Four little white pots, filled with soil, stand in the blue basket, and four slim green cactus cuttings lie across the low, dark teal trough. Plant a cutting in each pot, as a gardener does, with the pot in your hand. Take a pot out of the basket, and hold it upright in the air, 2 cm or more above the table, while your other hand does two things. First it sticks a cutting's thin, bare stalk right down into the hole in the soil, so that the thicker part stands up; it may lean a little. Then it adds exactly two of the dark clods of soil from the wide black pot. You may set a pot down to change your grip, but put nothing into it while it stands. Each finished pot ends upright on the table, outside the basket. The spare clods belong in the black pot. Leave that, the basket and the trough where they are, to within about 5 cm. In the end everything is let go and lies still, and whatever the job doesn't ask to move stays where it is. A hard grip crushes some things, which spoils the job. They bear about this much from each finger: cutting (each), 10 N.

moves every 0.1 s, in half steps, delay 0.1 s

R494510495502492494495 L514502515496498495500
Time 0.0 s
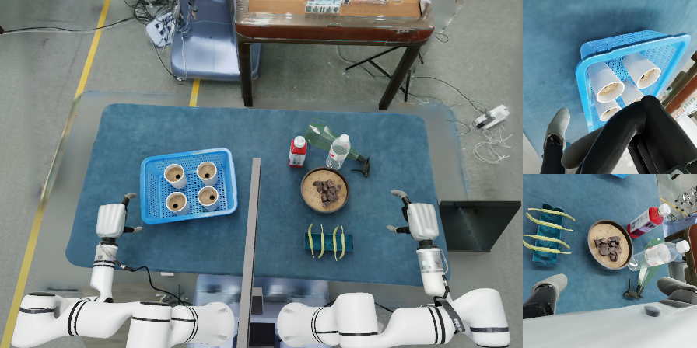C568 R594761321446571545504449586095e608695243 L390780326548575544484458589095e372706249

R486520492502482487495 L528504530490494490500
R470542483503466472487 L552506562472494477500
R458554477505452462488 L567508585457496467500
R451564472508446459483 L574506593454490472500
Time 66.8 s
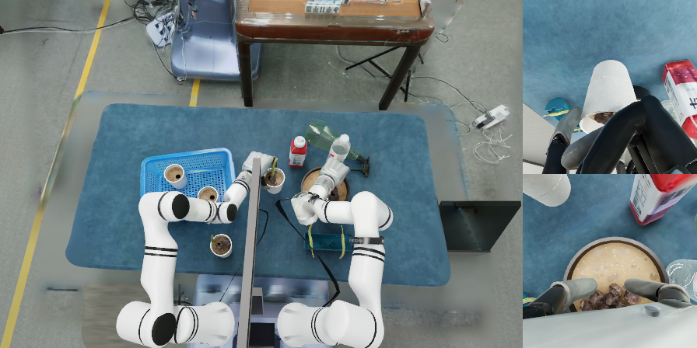C568 R549798363474596510555506583030e560707303 L499791361550586485528500596071e440694306

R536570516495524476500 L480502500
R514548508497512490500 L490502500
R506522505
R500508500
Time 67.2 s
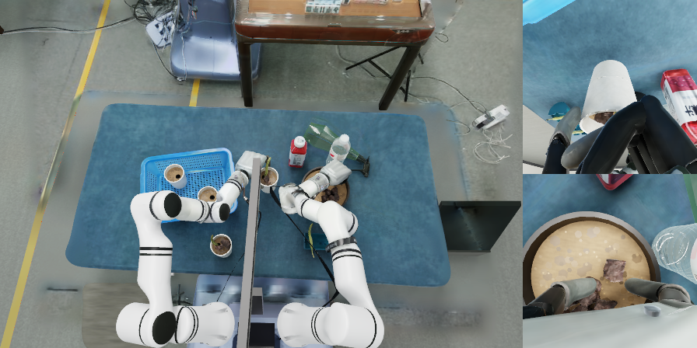C568 R556810366490599509568500573031e545722303 L495791362549586486528500596071e436694306

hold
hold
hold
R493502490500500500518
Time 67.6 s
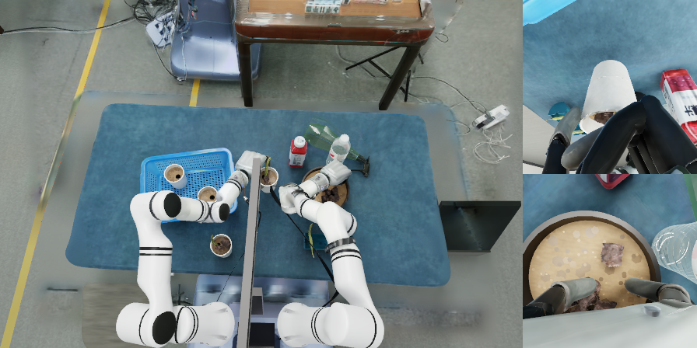C568 R556811367489599509568500573031e544723303 L495791362550586486528500596071e436694306

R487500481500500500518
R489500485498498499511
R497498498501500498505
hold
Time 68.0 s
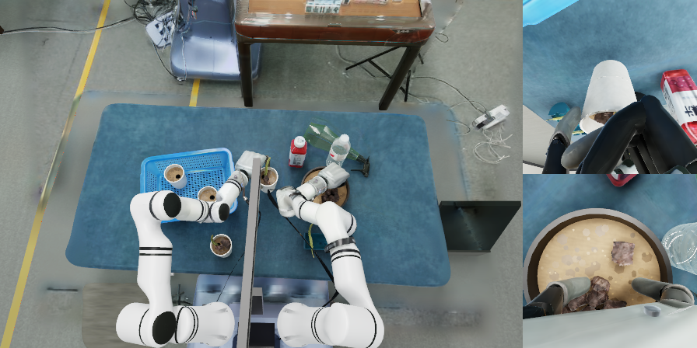C568 R554811364490599509568500573045e544722303 L495791362549586486528500596071e436694306

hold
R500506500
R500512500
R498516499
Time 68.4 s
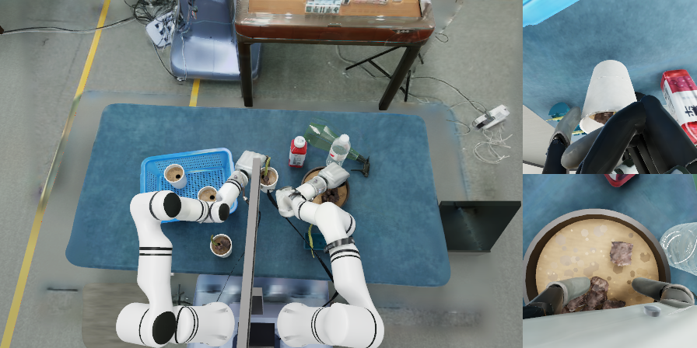C568 R554811364490599510568500573046e544723303 L495791362549586486528500596071e436694306

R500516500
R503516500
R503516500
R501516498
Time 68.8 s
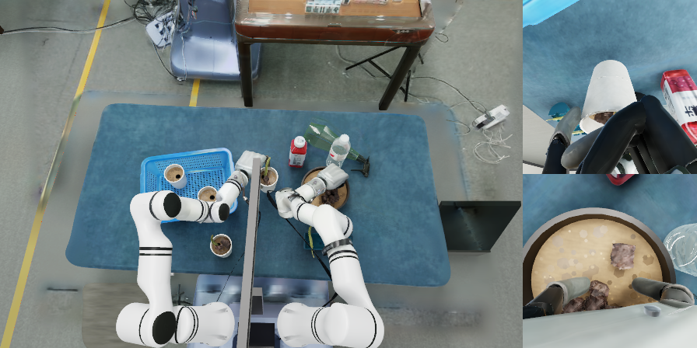C568 R554814364490599510568500573046e542726302 L495791362549586486528500596071e436694306

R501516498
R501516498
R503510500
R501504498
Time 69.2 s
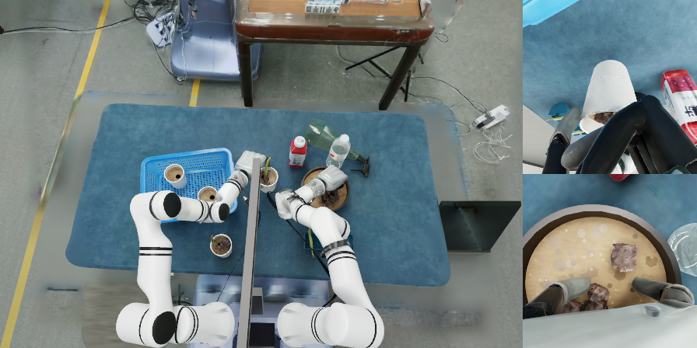C568 R554817364490599510568500573046e541728301 L495791362549586486528500596071e436694306

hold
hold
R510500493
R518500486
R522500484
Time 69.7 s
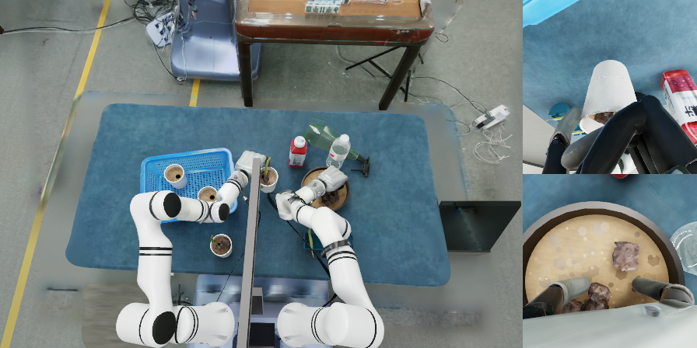C568 R555817363490599510568500573046e542728301 L495791362549586486528500596071e436694306

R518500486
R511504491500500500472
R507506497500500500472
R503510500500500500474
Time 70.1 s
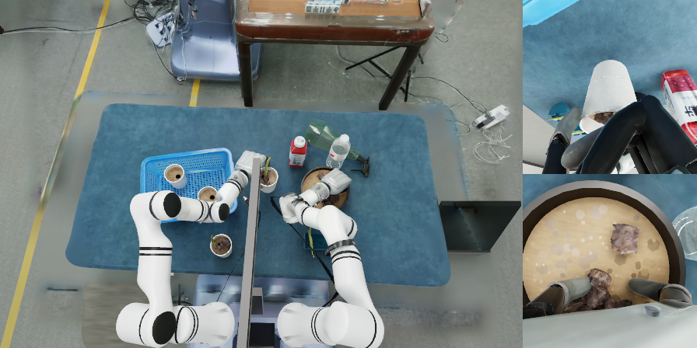C568 R558817361490599510568500573031e545727301 L495791362549586486528500596071e436694306

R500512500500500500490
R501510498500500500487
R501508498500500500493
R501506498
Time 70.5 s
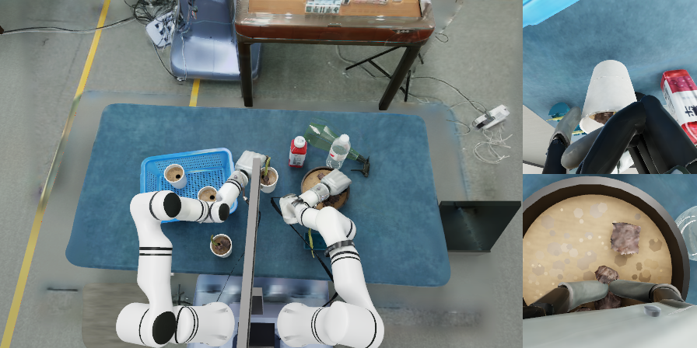C568 R558819361490599510568500573000e545728301 L495791362549586486528500596071e436694306

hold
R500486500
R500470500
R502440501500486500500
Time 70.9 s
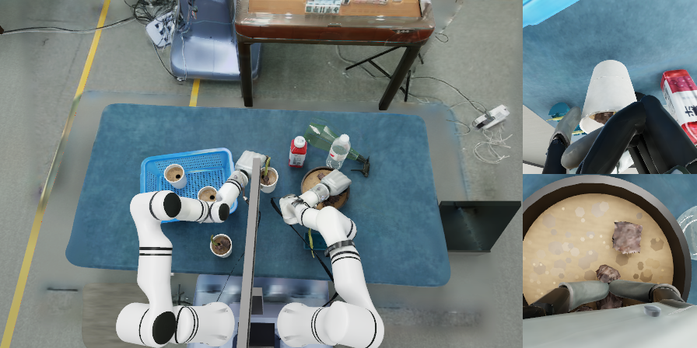C568 R558818361490599509568500573000e547726301 L495791362549586486528500596071e436694306

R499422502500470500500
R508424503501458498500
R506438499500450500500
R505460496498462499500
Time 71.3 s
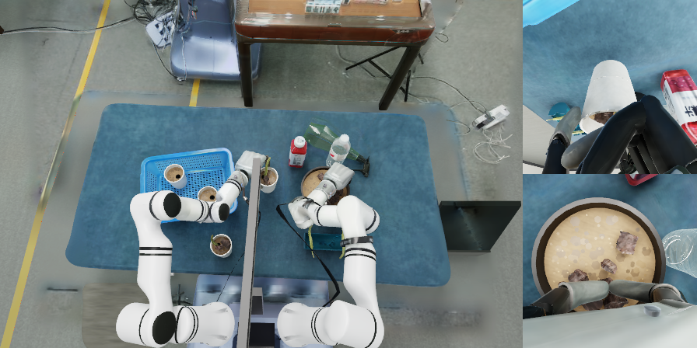C568 R557805361488599508553499585000e556714304 L495791362549586486528500596071e436694306

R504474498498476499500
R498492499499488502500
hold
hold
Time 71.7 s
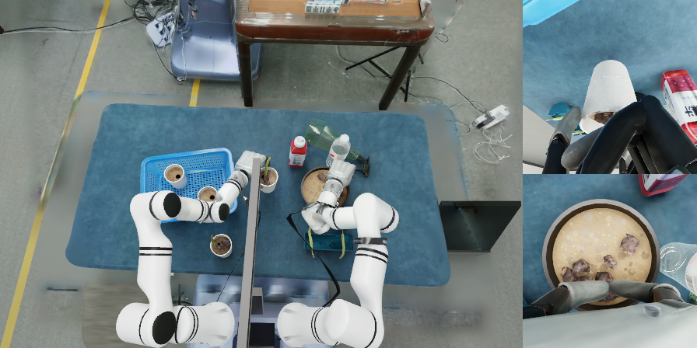C568 R558799361487599505535500594000e565705302 L495791362549586486528500596071e436694306

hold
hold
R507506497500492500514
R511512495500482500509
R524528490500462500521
